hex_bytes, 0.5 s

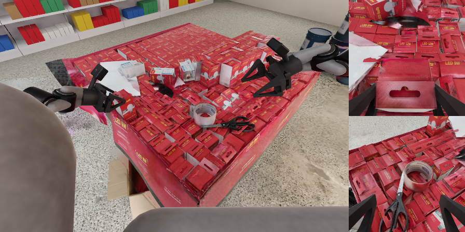R 231 325 431, -86 50 -15, -17 -1 99, 75. L -213 418 491, 65 52 55, 67 -5 -74, 59. Base. Camera 500, -1 73 69, 100 1 0

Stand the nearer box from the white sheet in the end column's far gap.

80080080080080080029175980E8697F57F77FC5E6800800800
